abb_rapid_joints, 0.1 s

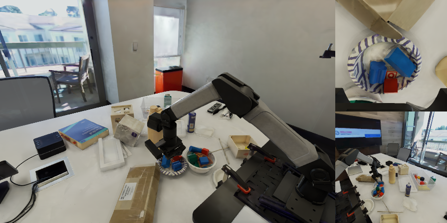R joints 19 148 108 -46 12 -68, 468 79 98, 13 -17 -98, 99 -5 14, 50. Camera 45 528 621, 66 -59 -46, -66 -75 3
MoveAbsJ [18.6,147.7,107.8,-46.3,11.6,-68.2], vmax, fine, tool0;
g_MoveTo 50.3;

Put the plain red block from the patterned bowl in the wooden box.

MoveAbsJ [18.6,147.9,107.5,-46.4,11.5,-68.2], vmax, fine, tool0;
